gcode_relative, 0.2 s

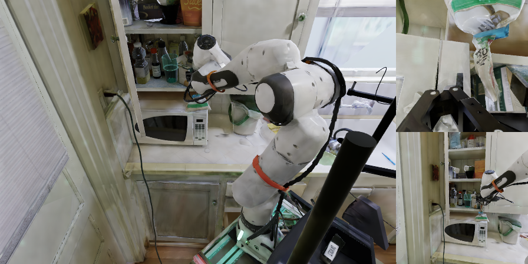R 576 -201 421, 53 -36 -77, 55 84 -1, 62. Camera -235 494 940, 60 -51 -62, -65 -76 0

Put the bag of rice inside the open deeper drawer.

G91 G1 X0.3 Y-0.6 Z-0.5 A-0.1 B0.1 C-0.2 S58.3
